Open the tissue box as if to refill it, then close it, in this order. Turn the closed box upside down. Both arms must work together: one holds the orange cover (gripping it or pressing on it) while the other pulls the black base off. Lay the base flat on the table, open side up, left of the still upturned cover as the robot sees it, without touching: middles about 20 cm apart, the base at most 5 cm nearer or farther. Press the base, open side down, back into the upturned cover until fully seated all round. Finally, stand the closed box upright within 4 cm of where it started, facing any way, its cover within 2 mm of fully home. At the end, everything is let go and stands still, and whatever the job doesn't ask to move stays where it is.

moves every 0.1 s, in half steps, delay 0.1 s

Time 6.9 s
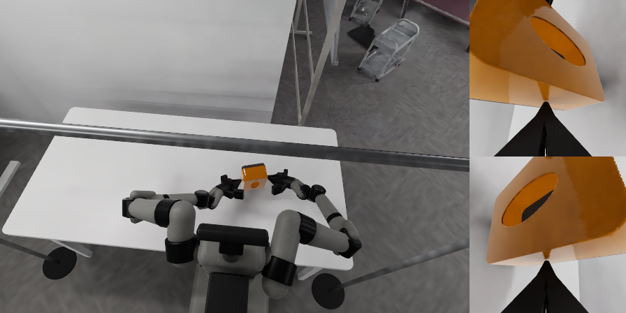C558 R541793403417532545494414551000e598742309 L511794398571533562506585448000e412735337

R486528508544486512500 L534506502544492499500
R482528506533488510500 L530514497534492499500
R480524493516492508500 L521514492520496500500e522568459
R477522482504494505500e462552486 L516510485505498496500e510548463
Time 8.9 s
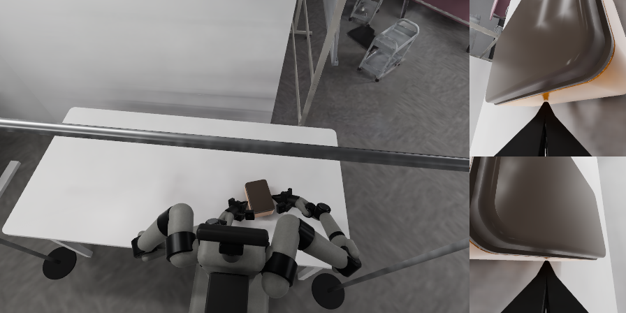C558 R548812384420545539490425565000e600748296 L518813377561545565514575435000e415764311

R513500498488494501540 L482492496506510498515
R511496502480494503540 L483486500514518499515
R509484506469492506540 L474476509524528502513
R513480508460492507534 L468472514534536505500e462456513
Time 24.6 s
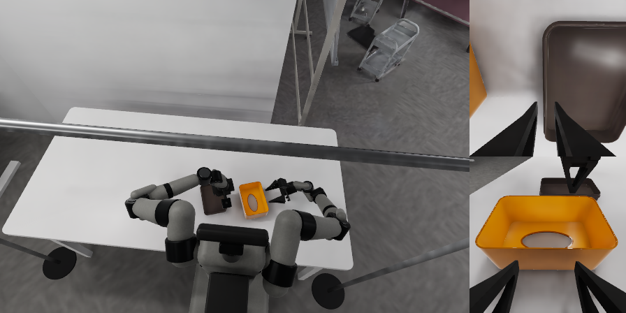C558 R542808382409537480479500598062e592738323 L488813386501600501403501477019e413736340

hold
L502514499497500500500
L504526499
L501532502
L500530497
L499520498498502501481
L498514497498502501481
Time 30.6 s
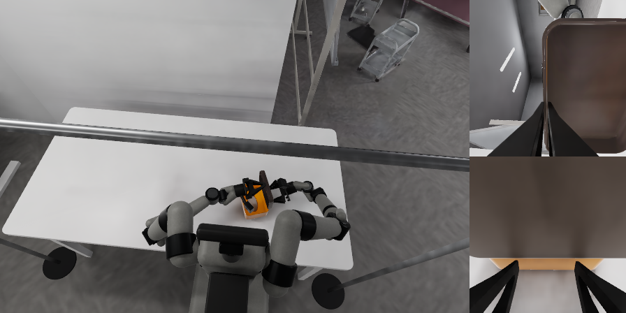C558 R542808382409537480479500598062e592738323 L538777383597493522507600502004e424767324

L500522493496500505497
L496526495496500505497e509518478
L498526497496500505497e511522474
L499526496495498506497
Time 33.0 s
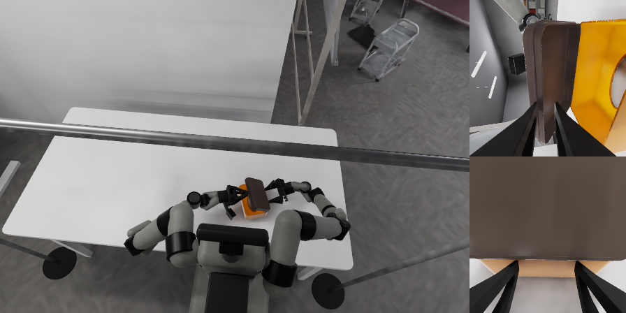C558 R539808382409537480479499598062e592738323 L517790377596519521482598497019e410760313

R486500495 L480538493492500526500
R489500496 L488532494494500519500
R492500496 L495522496495500514500
R495500496500498500500 L499514496496500508500
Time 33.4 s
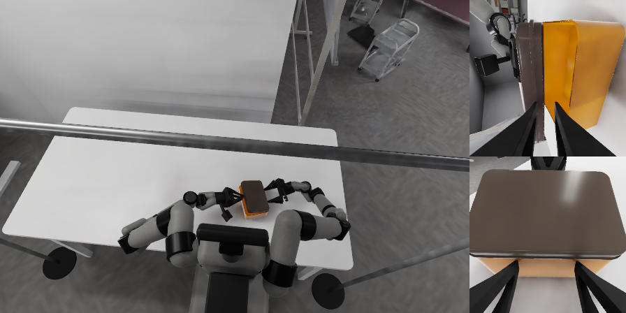C558 R540808382409537480479499598062e592738323 L512798376591537519464593492019e406756314

R498500497 L501510494498500504500
R502500499499500498500 L496506495
R506502498 L494506495
R514502499 L480500493
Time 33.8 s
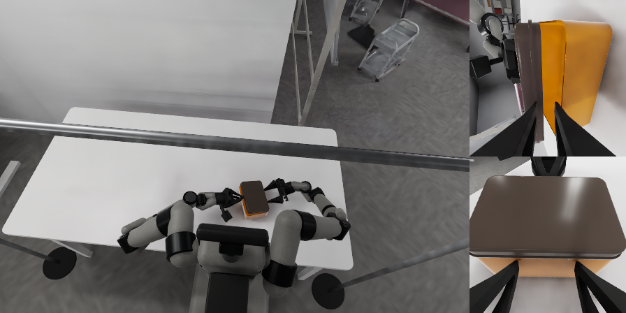C558 R540808382409537480478499598062e592738323 L511800376590540519460591492019e406755314

R524502502 L467494492e475460504
R521502502 L476492495e481468504
R509502498 L496486501
R499502496 L510484500
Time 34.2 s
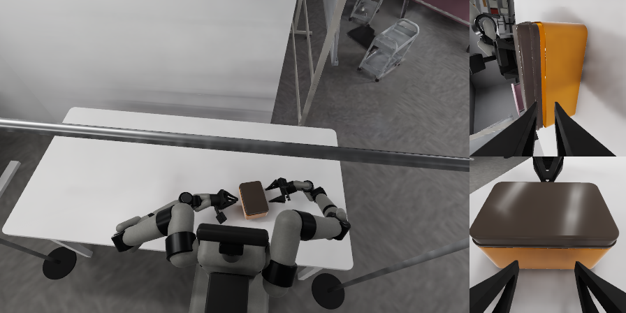C558 R542808383410538480479500598062e592738323 L505802374589543518458590491019e403750314

L510484500
L508486501
R500502497 L507492500
R500500497 L504496499
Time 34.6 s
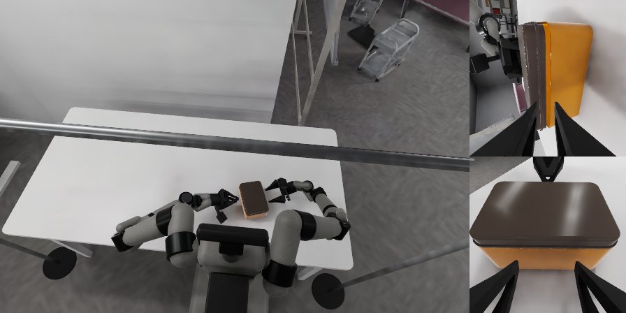C558 R542808382410538480478500598062e592738323 L506801374589541519460591491019e403750314

L503496498
hold
hold
hold
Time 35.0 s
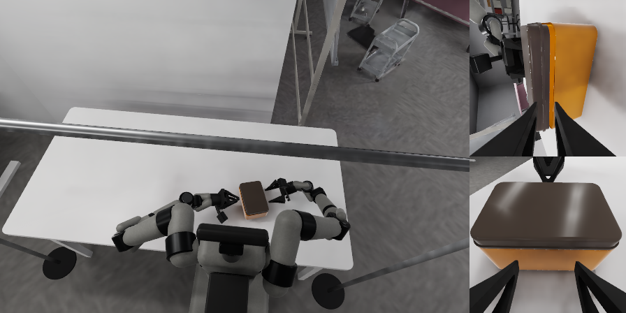C558 R542808382410537479478500598062e592737323 L507800374590540519461592491019e403750314

hold
R502486499503500488500
R502472499505500476500
R506446505510500457500
R513428510515502444500
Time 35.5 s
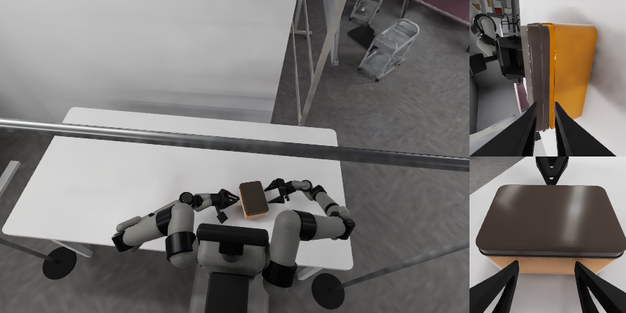C558 R541805381414546479477501597062e595730322 L507800374590540519461592491019e403750314

R480432503514502452500
R448448497512502466500
R425482484507500482500
R422496483504500492500
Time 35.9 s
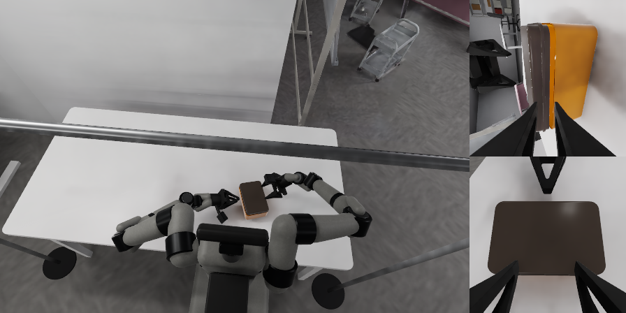C558 R534794380429569484478501598062e598711319 L507800374590540519461592491019e403750314

R455516494
R478530497 Le498490507
R492530503 Le499490508
R498530501 L496502505
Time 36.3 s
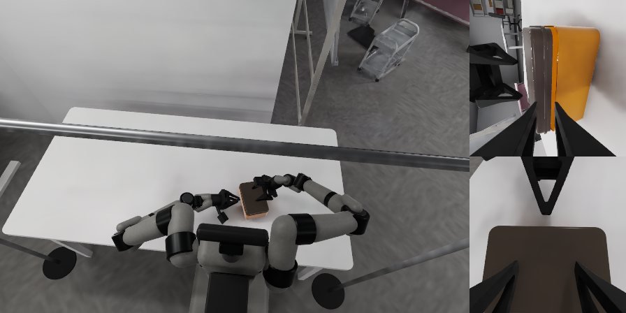C558 R525796378431570484478500598062e597711320 L508800373590539518462592491019e403750315

R510528500499502496500 L493506508
R512528493496502495500 L494504505
R514528489496502495500 L497502502
R518532487495502494500
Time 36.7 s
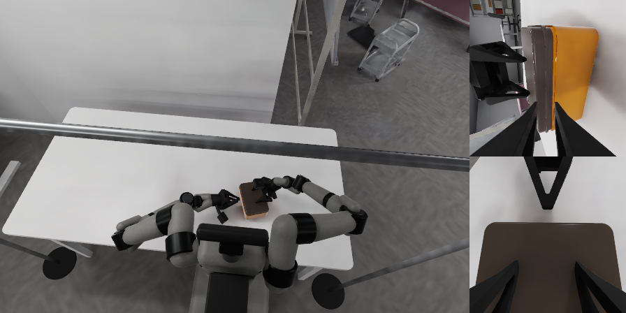C558 R525799378431570484479502598062e597713321 L507800374590540518461592491019e403750315

R516528488495502494500
R513524490495502494500
R509516496499502496500 L500504500497492500481
R506508501500500497500 L500506500495484496481
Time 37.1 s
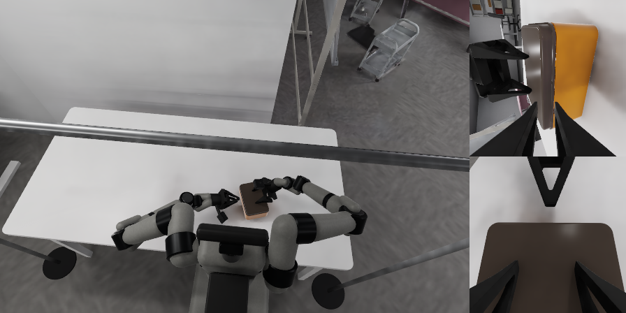C558 R526800377431570484479502598062e597714321 L507800375590540520461592491013e403749315

R510478507507500500460 L502508493490474493494
R514448515514500502460 L504510489487468490500
R547454522534500505460 L504512485486466488500e496504475
R570474527550500510471 L504514485485466486500e499504478
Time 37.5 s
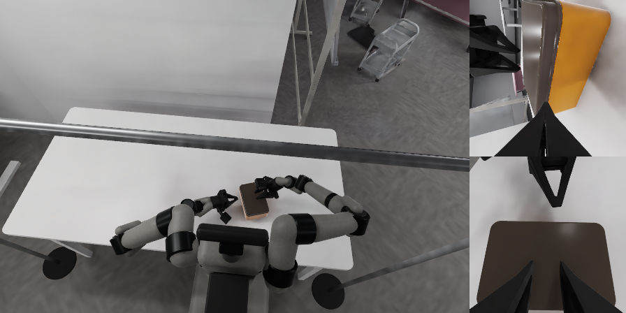C558 R528795379430570488478495597020e598711319 L506802376586538536468592479000e402750311

R593502520554502509488 L503510490485466486500
R599512515554504509500 L502506496488464487500
R571524511554504509500 L504508489488464487500
R546536508553504510500 L508508487486464485500
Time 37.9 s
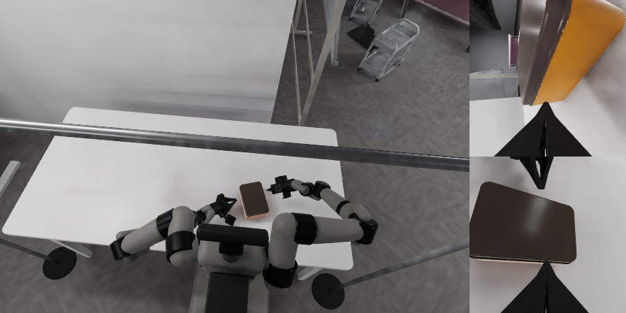C558 R543793384424563515480456587000e601711312 L504805376576536554482592465000e403753306

R516558495552502513500 L508508491486464485500
R500568493554500512500 L507506492486464485500e524530475
R486562491544498512500 L507504492488468487500e522524483
R485550494538500511500 L506502495492474489500
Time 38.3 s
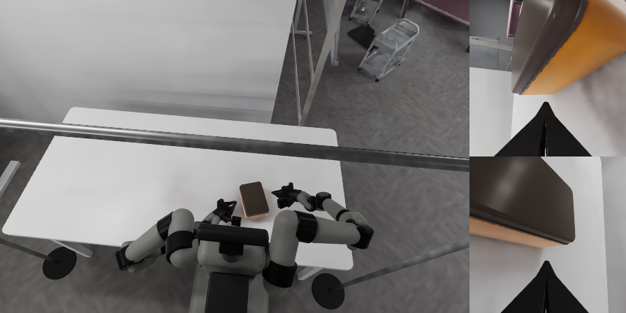C558 R547802384420548537485425564000e602721311 L504809375564536568500589454000e407759299

R492536499528500507500e497566482 L502498503496480491500
R496526501521502504500e499558476 L505500496495486494500
R493518490510500503500 L505500496496494495500
R492512486 L506496495
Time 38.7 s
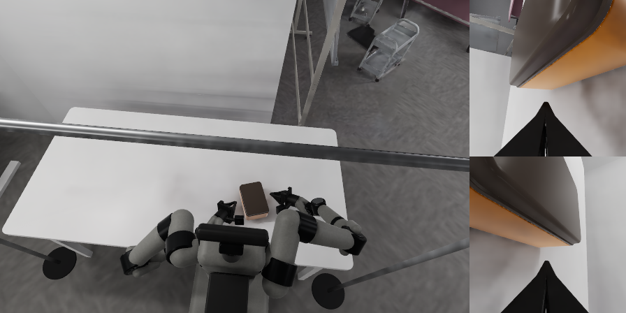C558 R546808385418536545489414550000e601733309 L504809375556536575509587452000e410763296

L506496498
R499496506 L504496499
R498496504 L503496498
R501496504 L503496498
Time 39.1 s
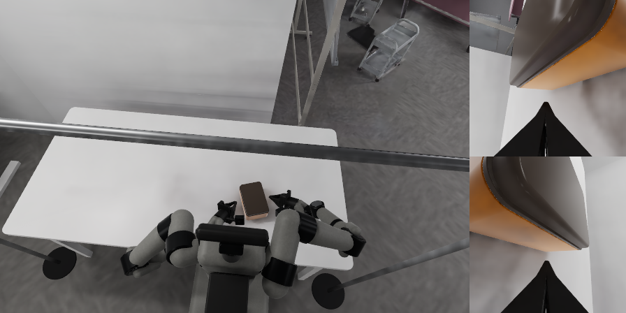C558 R545810383418536544489414550000e601734308 L504809375555536575510587452000e410763296

R498496504 L503496498
L503496500
hold
hold
